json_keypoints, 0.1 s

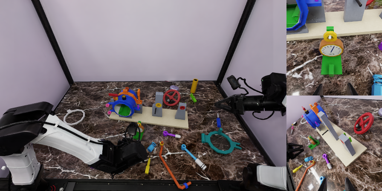R 262 -327 217, 46 76 -47, 67 -64 -38, 24. L 192 32 48, 83 -23 -51, -26 -97 1, 35. Camera -173 -25 634, 76 3 -65, 2 -100 -2
{"right": {"points": [206.9, -418.1, 273.7, 247.0, -313.3, 225.9, 276.2, -341.3, 209.1]}, "left": {"points": [92.2, 59.7, 108.5, 184.8, 5.6, 48.0, 199.0, 58.8, 47.3]}}

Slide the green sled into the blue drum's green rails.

{"right": {"points": [206.8, -418.0, 273.5, 246.7, -313.1, 225.8, 276.1, -341.2, 208.9]}, "left": {"points": [90.5, 65.5, 97.8, 183.7, 12.7, 37.2, 197.7, 65.7, 37.4]}}
